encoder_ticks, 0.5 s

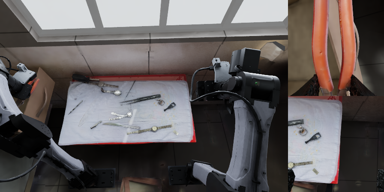R joints -13 78 98 -84 -7 -13, 280 -272 297, 44 2 -90, 1 -100 -1, 94. L joints 37 118 122 -77 -7 56, 350 519 200, 16 27 -95, -29 -91 -31, 36. Camera 7 -25 821, 45 0 -89, -3 -100 -2
1903,2937,3159,1096,1973,1905,94,2466,3385,3431,1175,1969,2680,36

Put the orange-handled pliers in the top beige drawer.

1903,2937,3159,1096,1973,1905,94,2579,3529,3555,1305,1874,2611,0
